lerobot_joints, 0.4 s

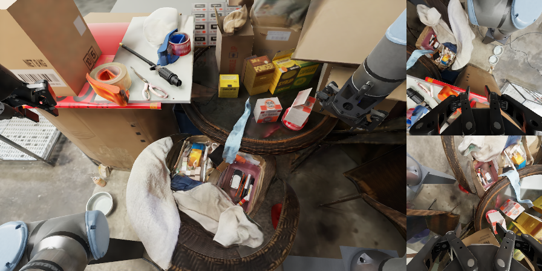R joints -42 -74 -115 -81 79 -87, 384 -330 275, 14 -13 -98, 70 71 1, 87. L joints -75 -50 -114 -94 90 -190, 283 420 379, 19 6 -98, -41 91 -3, 43. Camera 35 6 739, 51 7 -86, 8 -100 -3
{"right_j1.pos": -42.2, "right_j2.pos": -74.1, "right_j3.pos": -114.8, "right_j4.pos": -81.4, "right_j5.pos": 78.9, "right_j6.pos": -87.5, "right_grip.pos": 99, "left_j1.pos": -74.7, "left_j2.pos": -50.3, "left_j3.pos": -114.4, "left_j4.pos": -93.8, "left_j5.pos": 90.2, "left_j6.pos": -189.5, "left_grip.pos": 49}

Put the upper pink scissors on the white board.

{"right_j1.pos": -42.2, "right_j2.pos": -74.1, "right_j3.pos": -114.8, "right_j4.pos": -81.4, "right_j5.pos": 78.9, "right_j6.pos": -87.5, "right_grip.pos": 100, "left_j1.pos": -73.8, "left_j2.pos": -49.9, "left_j3.pos": -114.6, "left_j4.pos": -94.0, "left_j5.pos": 90.1, "left_j6.pos": -188.6, "left_grip.pos": 48}
